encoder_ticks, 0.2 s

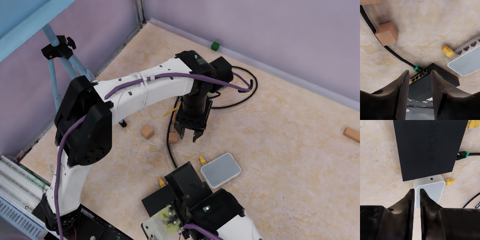R joints 63 103 76 -48 0 -88, 205 29 87, 9 25 -96, 46 85 27, 9. L joints -23 122 107 -73 -1 -36, 353 136 91, 2 0 -100, 22 -98 1, 30. Camera 65 -2 762, 41 24 -88, 50 -86 0
2769,3217,2917,1503,2047,1044,9,1783,3433,3265,1214,2041,1638,30

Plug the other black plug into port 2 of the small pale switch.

2748,3044,2693,1854,2100,1053,19,1819,3505,3406,1158,2013,1993,30
